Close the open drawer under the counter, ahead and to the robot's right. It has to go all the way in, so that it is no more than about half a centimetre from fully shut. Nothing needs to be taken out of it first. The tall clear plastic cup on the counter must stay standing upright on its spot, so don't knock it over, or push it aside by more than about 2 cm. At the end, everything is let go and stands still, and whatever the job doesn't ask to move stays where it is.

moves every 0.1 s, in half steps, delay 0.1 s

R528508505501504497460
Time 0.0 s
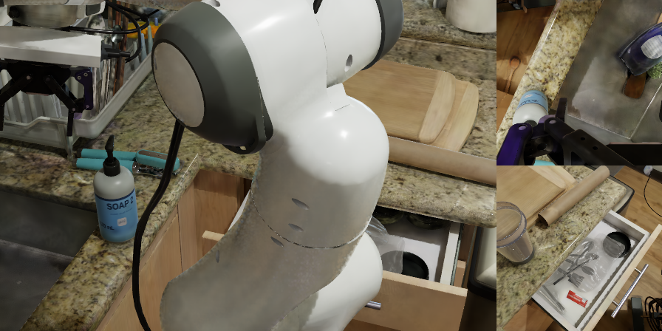C537 R422660477482597487403480487089e503576388

R558518509503508496460
R583526514503512494460
R602526515505514493460
R607522512508516493460
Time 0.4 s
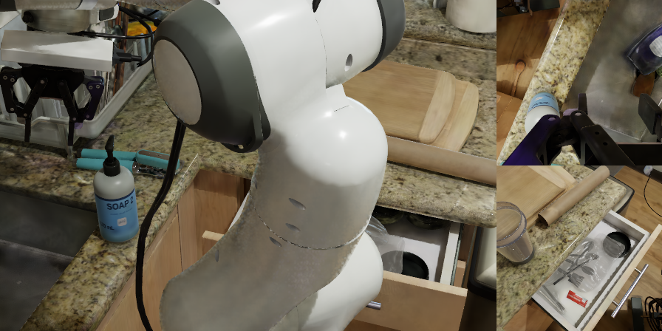C537 R430664479484598486402482492048e503576388

R580510504509510495460
R579510502511510496464
R583512502511510494480
R597518506511512494493
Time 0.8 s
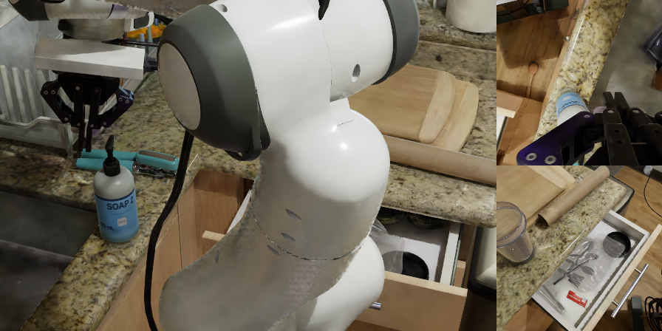C537 R440667481485598488401485499000e505576385

R582514503509510495500
R582518503511510494500
R583524502511512494500
R593532504511514492500
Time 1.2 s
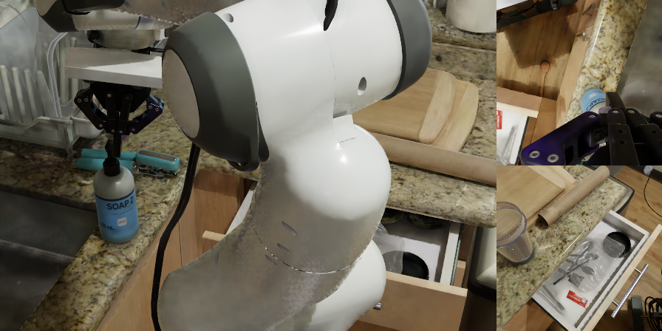C537 R452671482488599490401488505000e506577381

R578524501511510494500
R577528499510512492500
R578532496510512492500
R585540497510514492500
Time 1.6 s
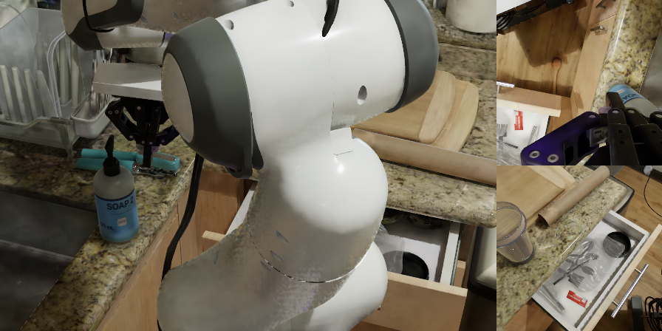C537 R462677483490599492401491511000e506577379

R572532497511512494500
R572536495511512494500
R571540493510512492500
R578548492510514492500
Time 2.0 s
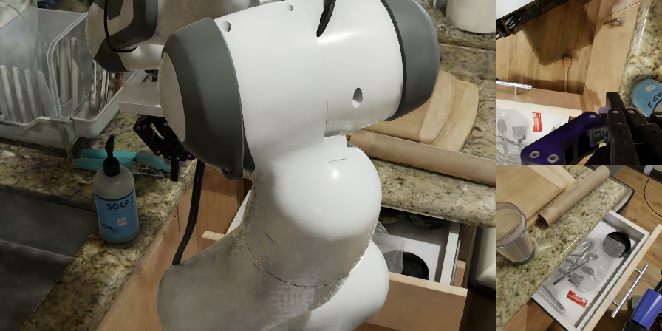C537 R472685484493600495402494518000e505578378

R564536492508512493500
R566540491508512493500
R566546491508512493500
R571554493510512492500
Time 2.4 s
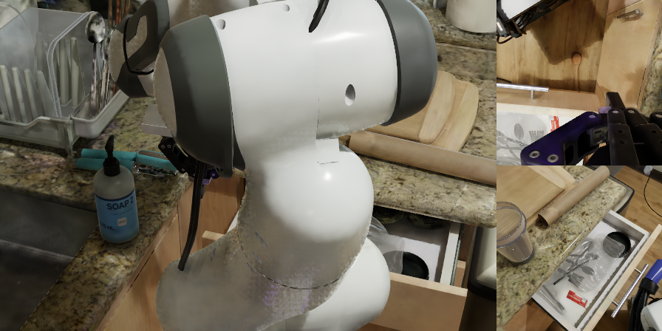C537 R481693483495600496403496523000e505578378

R558546493508510493500
R558550493506510494500
R559556495506508494500
R566566496505510493500
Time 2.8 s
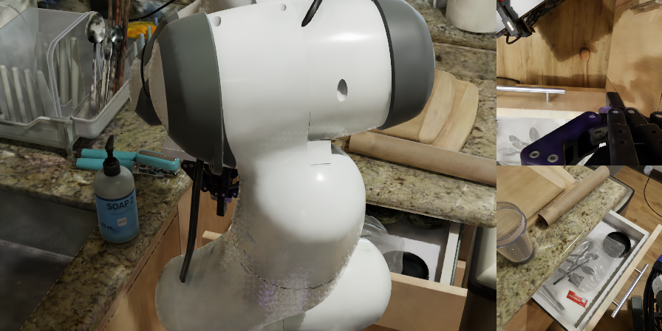C537 R489700482497600499404497528000e504578379

R554558498503508494500
R554562498502506495500
R556566499
R563574498501504497500
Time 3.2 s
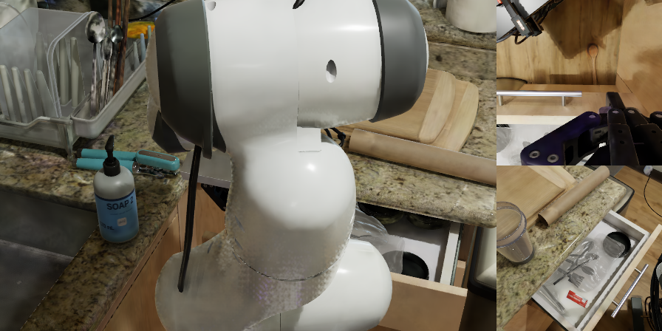C537 R497709480499600501405499532000e503577383

R554562498
R554566495
R555570497
R562576496
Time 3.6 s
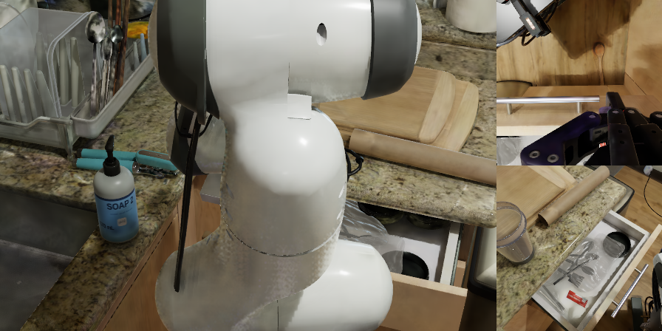C537 R504719480499600501406499535000e503576392

R550562495
R551568493
R551572493
R556580490
